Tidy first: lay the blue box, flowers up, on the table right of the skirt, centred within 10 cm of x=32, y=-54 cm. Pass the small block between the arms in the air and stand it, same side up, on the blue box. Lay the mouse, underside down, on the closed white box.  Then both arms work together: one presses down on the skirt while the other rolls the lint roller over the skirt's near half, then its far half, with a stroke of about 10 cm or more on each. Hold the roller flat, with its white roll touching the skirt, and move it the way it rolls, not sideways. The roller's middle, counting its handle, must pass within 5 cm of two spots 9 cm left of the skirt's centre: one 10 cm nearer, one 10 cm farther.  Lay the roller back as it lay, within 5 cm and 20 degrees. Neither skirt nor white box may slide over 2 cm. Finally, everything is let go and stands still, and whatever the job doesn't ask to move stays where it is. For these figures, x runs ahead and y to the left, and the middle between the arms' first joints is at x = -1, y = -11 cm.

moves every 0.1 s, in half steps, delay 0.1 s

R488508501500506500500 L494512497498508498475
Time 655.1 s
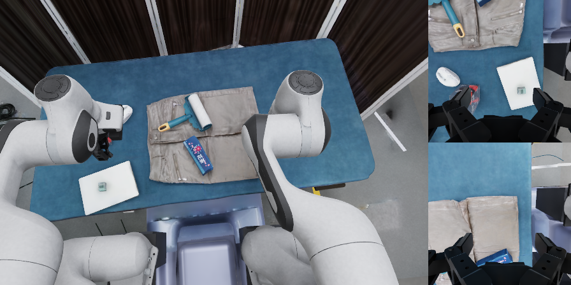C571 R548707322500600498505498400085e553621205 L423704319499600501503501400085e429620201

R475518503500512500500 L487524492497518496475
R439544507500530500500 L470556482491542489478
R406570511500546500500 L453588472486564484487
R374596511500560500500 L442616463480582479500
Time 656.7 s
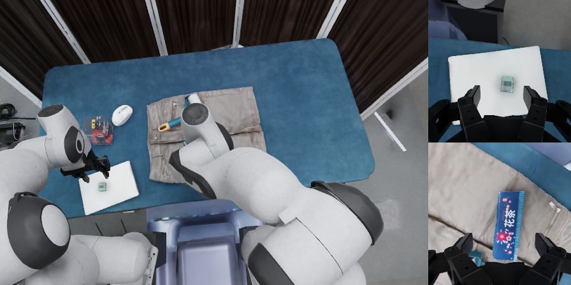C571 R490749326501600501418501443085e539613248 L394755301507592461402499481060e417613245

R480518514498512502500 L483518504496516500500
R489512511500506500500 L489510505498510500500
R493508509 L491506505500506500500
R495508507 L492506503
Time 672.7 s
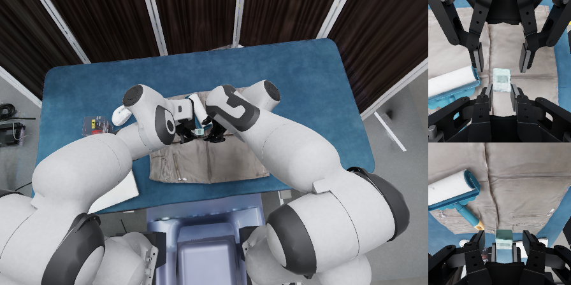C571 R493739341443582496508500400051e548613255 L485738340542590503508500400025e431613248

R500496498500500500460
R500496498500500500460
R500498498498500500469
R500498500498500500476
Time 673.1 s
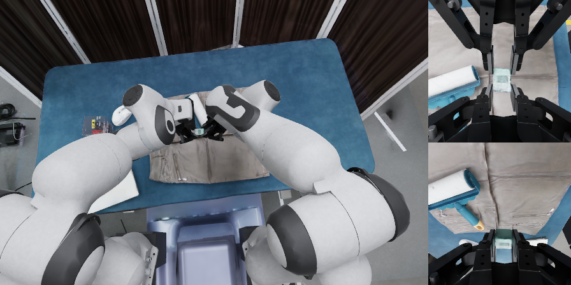C571 R493738341443582496508500400023e548613255 L485738340542590503508500400025e431613248

R500498500498500500477
R500498500498500500477
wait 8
L500498502500500500540
L500498502500500500540
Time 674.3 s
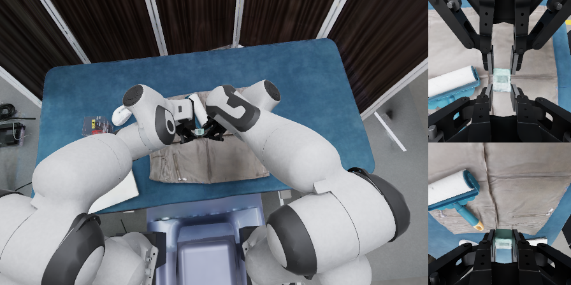C571 R493738341443582495508499400023e549613254 L485738340542590503508500400025e431613248

L500498502500500502540
L500498502500500502540
R518506500 L488492501500500500540
R533510496 L476486499500498500536
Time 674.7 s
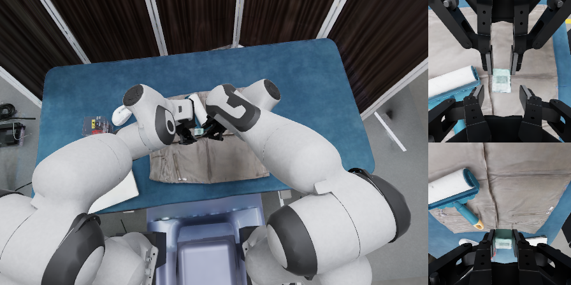C571 R493738341442582495507499400023e549613254 L485738340542591503507500400054e431613248

R576516491 L443476501500498500527
R613522484 L415466502500498500519
R650526476 L392476513495486507511
R671528471 L378492521490474515500
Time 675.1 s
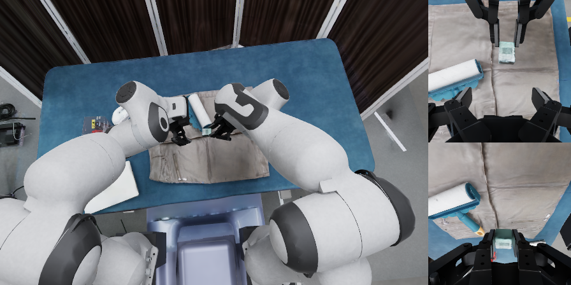C571 R503739341443582494506497400023e550613254 L478736342541591503508500400084e430613247

R675526467506496503490 L367516534485460524500
R673526467506496503490 L363534548480452528500
R669526468506496503490 L362544560480448530500
R665528470506494503490 L360552574478446532500
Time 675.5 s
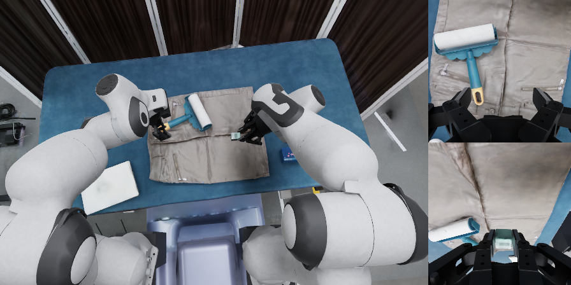C571 R530743338443582495505497400023e556613253 L458737347530595505525497403085e428613248

R665530472504494502490 L359556579478446532500
R666534474504494500490 L359560585478444534500
R670538480502494500490 L358560587478444534500
R671542485502494500490 L358560587478444534500
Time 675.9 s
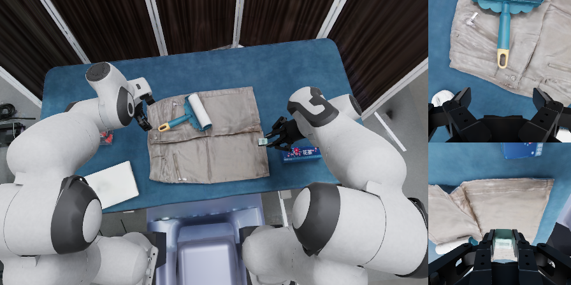C571 R556745333443582496505499400023e560613253 L435744357513599501550495414085e427615259

R667542488502492500490 L365558586478448532500
R662544490500492500490 L371556583480450530500
R640542493500490500490 L390548575483456526500
R619540496500490500490 L407542565485462524500
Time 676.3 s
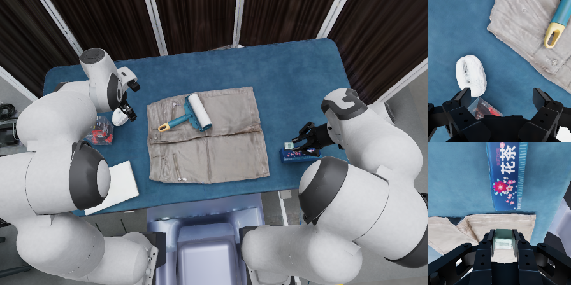C571 R580748330442582498503500400023e563615261 L415751367499600493570496429085e427621274

R585534500500490498490 L435532551490472519500
R560530503500490498490 L457524539492480515500
R532524506500490500490 L477514527495486509500
R515518506502492500490 L488506517497490506500
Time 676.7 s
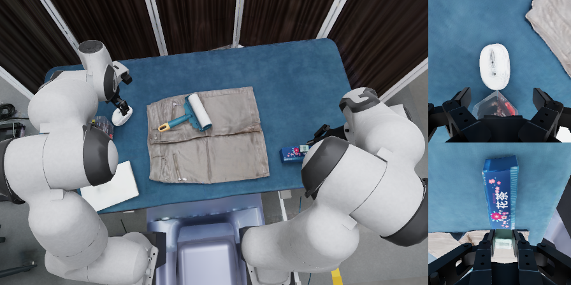C571 R593751329443582496504499400023e565618269 L405755373492599487579498438085e427627283

R509514505502492500490 L495502511498494504500
R505512505504492500490 L497500508500494504500
R503510504504492500490 L497500506500496504500
R503512504504494500490 L497502506
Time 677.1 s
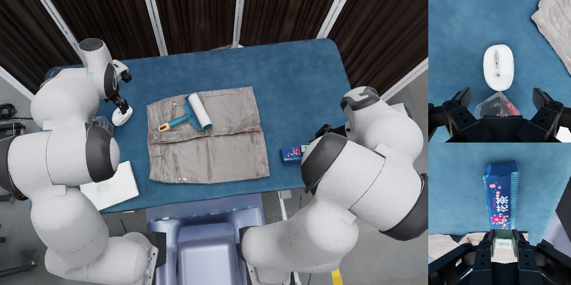C571 R594752329443582495505498400023e566619271 L404755375491599486580499440085e428628285

R504512502 L498502504
R504510502
R501506504
R499502506
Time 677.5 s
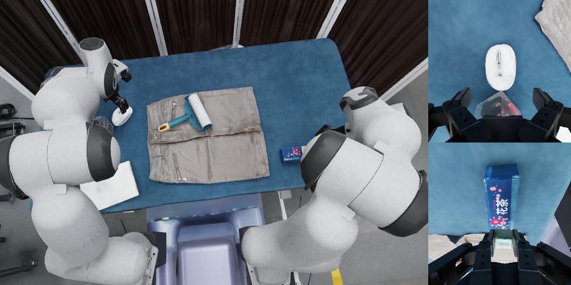C571 R595753329443582494508499400023e566619273 L403756375490599486581500441085e428628285

R499498506
R497496506
R498496504
R498498502
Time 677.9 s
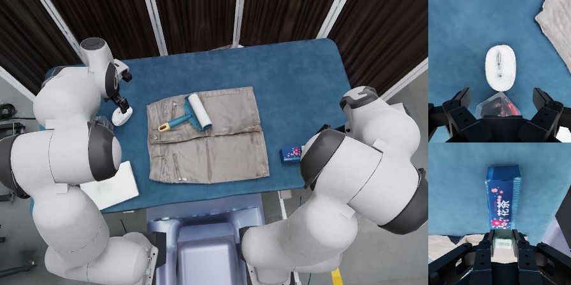C571 R595753329443582495508499400023e566620273 L404756375490598486581500441085e428629286

hold
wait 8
R498506500 L500514500500498500500
R498516500 L500528500
R500532500 L500558502500494500500
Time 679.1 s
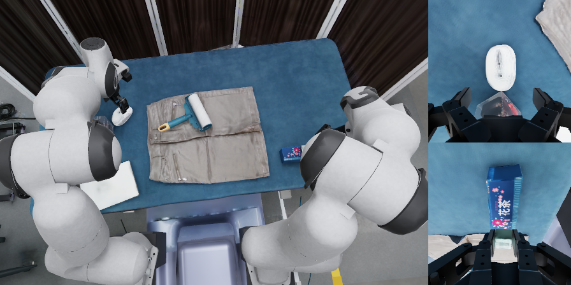C571 R595753330443582495507500400023e566620274 L403756375490598486581500441085e428629286

R502548498 L500584504500492500500
R504556499 L501598508502494498500
R506558499 L503602512504496499500
R508550501 L504584515504496497500
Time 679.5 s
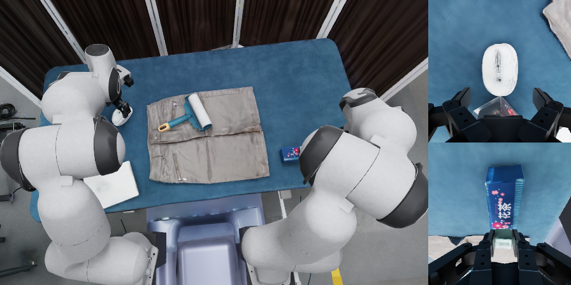C571 R594757329441581496507500400023e566621276 L403765374488598483582500442085e429632290

R508542503 L504564517506496497500
R509530505 L504538519507496495500
R509522507 L504520519507496495500
R511516507 L504510519507496495500
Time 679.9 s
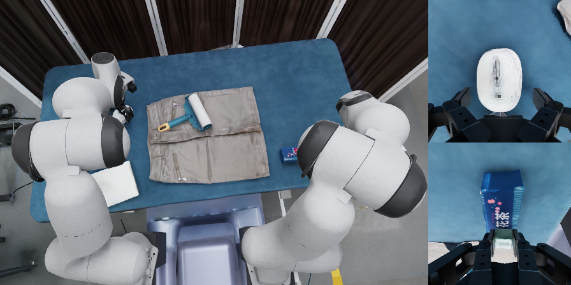C571 R594761329441581495507499400023e566623280 L403774373488598483582500442085e429637295

R511514507 L506506517507496495500
R511512507 L506508515507496495500
R511512507 L506508513507496495500
R509512507 L505508511504498497500
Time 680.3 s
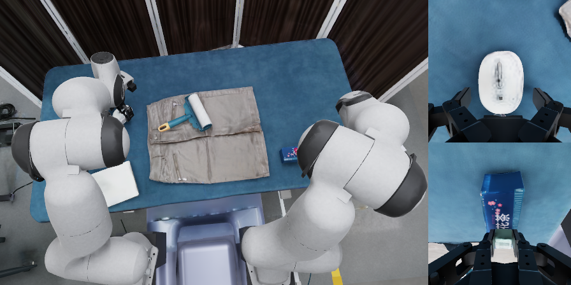C571 R594762329442581495507500400023e566623280 L403774374489598484582500443085e429637295

R505510505 L501508506
R504506502 L501506504
L500504502
L500500502
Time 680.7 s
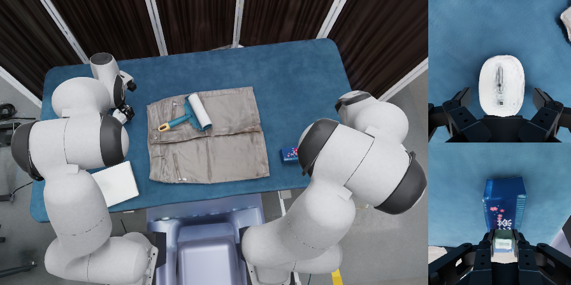C571 R595763329443582495507499400023e567624281 L403775375490598485583500444085e428637295

hold
hold
hold
hold
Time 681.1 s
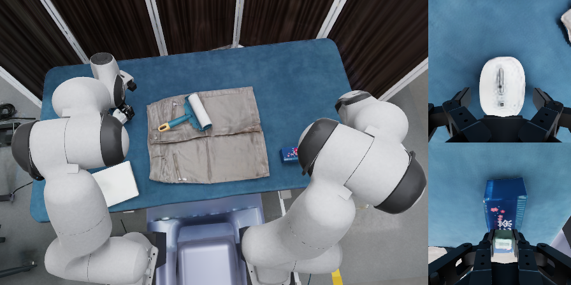C571 R595763330443582495507499400023e567624281 L403775376490598486583500444085e428638296

hold
R498498500500500500540 L500500498500502500460
R498498500500500500540 L500498498500500500460
R498498500500500500540 L500498498500500500460
R498498500500500500537 L500498498500500500460
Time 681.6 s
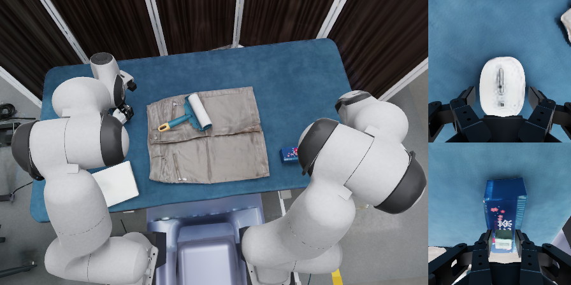C571 R595763330443582495507499400037e567624281 L403775376490598486583500444069e428638296

R498498500500500500529 L500498498500500500460
R498498500500500500521 L500498498500500500460
R498498500500500500513 L500498498500500500460
R498496500500500500505 L500498498500500500460
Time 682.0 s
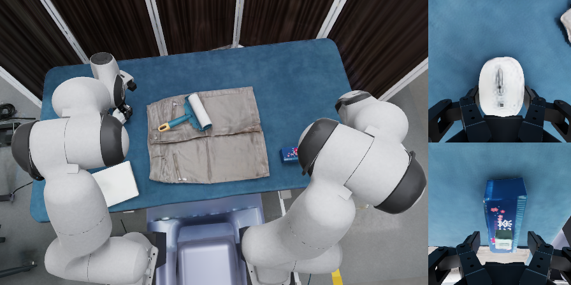C571 R595763330443582495507499400068e567624281 L403775376490598486583500444057e428638296

R498490500 L500482498
R498482500 L500466498
R498458500 L507428493
R496436498 L514394486
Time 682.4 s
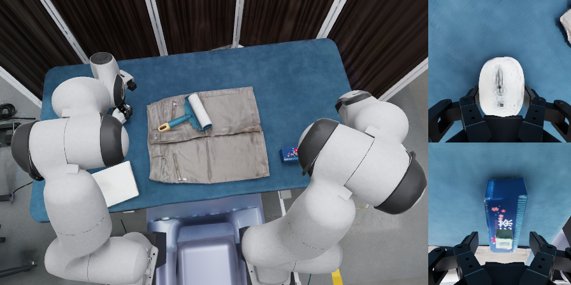C571 R595763330443582496507500400070e567623280 L404774376490599486583500444057e428637295

R486424496 L536384466
R477418493 L555390446498498502490
R459430493 L577418413496496503490
R443446489494500497500 L591446386496494503490
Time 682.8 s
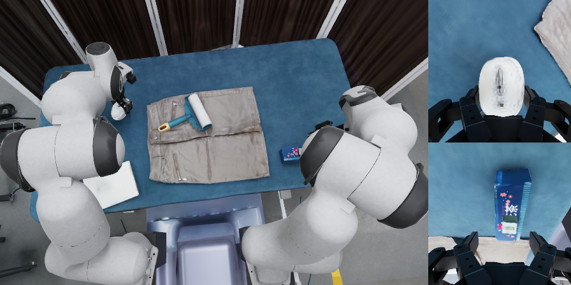C571 R595754332443582497508502400070e566620275 L409760376492599487582499443057e429630287

R417468490493500495500 L579468348495490505490
R396484493493500493500 L560476322498488504490
R379498499495500491500 L525480299500484504490
R369504502495500489500 L497480290504484502490
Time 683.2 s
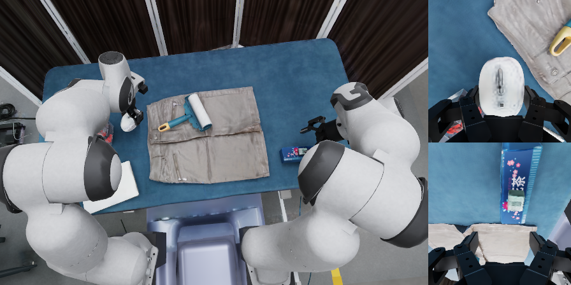C571 R584749334444583497508502400070e563617267 L421757359492598483584498445057e430622275

R365506504496502487500 L470482287506484503490
R364504506497504490500 L455482289506484501490
R364506508499506490500 L436486297508484501490
R368510510499506490500 L423490307508484501490
